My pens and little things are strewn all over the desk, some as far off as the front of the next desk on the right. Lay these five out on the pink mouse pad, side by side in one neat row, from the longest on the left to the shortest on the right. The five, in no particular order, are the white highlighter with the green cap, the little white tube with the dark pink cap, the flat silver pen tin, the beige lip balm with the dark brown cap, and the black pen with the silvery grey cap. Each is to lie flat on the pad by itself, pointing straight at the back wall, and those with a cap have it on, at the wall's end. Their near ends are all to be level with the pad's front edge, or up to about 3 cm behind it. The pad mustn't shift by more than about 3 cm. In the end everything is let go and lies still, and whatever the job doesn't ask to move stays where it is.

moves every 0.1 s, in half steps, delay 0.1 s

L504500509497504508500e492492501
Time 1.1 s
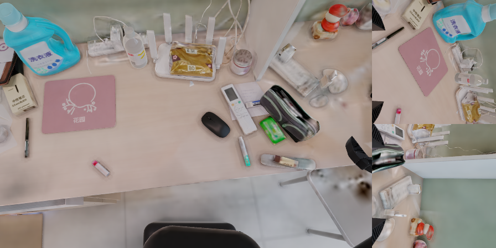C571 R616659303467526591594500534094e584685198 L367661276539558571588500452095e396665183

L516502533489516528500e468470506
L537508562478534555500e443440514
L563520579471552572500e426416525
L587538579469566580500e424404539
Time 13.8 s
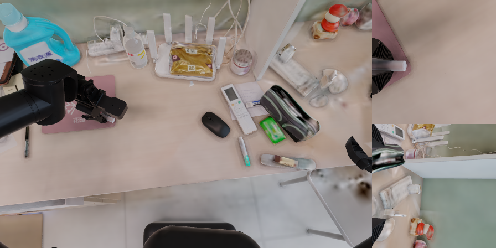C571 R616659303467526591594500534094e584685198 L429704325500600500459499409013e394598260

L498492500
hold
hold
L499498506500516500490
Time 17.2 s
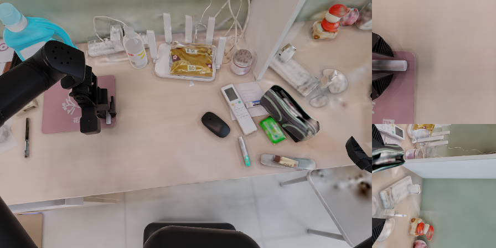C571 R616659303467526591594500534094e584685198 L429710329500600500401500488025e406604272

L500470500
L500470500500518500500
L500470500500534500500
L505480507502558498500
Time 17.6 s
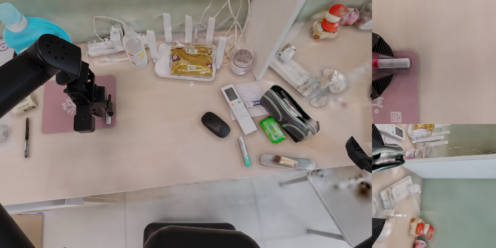C571 R616659303467526591594500534094e584685198 L429704329500600500400500497025e406602271

L505490505500548498500
L510496500498564500500
L504500501500546500500
L513498498498524500500
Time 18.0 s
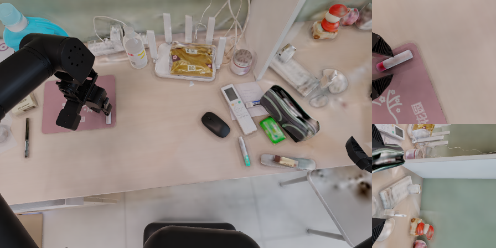C571 R616659303467526591594500534094e584685198 L428702330500600501406499533025e409601273

L508498499
L504500499
L502500500
hold
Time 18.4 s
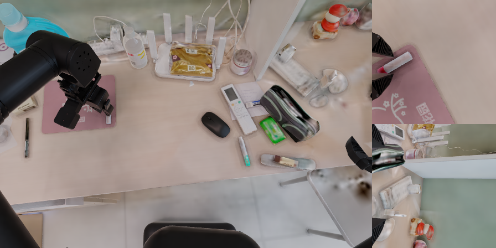C571 R616659303467526591594500534094e584685198 L429702330499600500408500539025e409601273

L469502500500492498500e489502494
L388508502500472498500e465506479
L282512490500448500500e441512465
L215508460500434502500e429516452
L202500427499434504500e429520446
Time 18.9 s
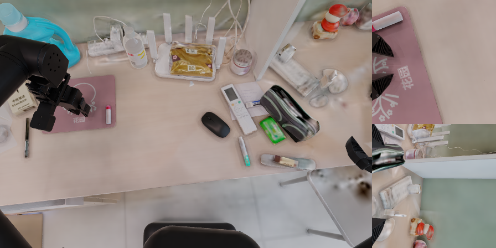C571 R616659303467526591594500534094e584685198 L401704328502600499401502517025e402602268

L246492411501444504500e442520451
L338492428501462504500e464512465
L431494467499484504500e486506487
L486496497
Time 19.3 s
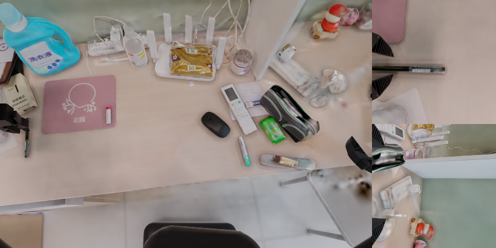C571 R616659303467526591594500534094e584685198 L359703313500600500401500483025e392605260

hold
hold
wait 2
L501508492
L503516482
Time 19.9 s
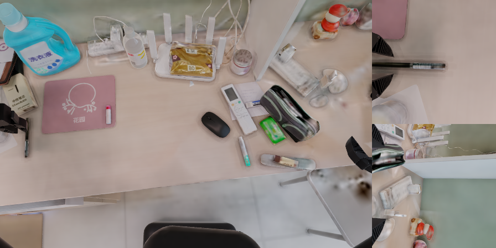C571 R616659303467526591594500534094e584685198 L358703313499600500401499483025e391606259

L504520478
L506518481
L504522491
L504524499
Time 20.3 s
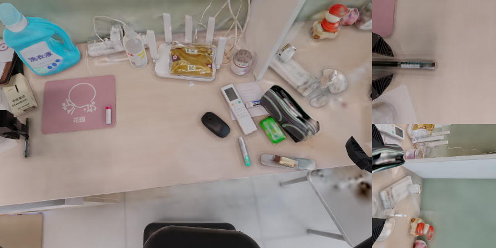C571 R616659303467526591594500534094e584685198 L358707309499600499401499483025e388606256

L502520500
L500514500
L500512502
L502510502
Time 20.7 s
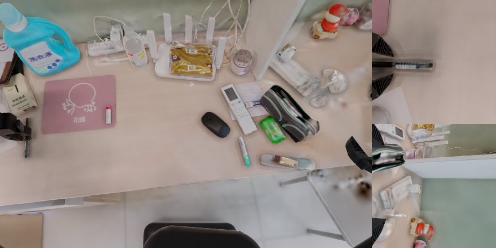C571 R616659303467526591594500534094e584685198 L359711309499600499401499483025e388607256

L502506502
L502502502502502498475
L500500502502502498475
L500500500500500500483
